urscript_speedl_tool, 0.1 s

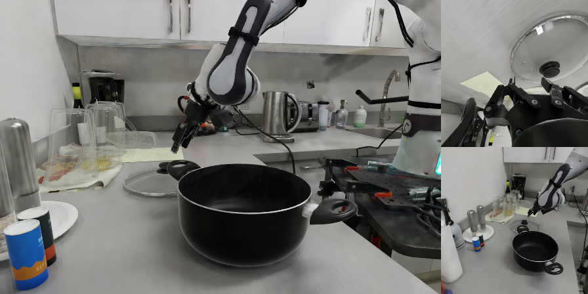R -131 197 802, -45 88 14, -31 0 -95, 71. Camera 282, 0 23 97, 100 0 0

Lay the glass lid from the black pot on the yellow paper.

speedl(in_tool([0.018, 0.133, -0.003, -0.05, 0.00, -0.11]), a=5)
rq_move(51)
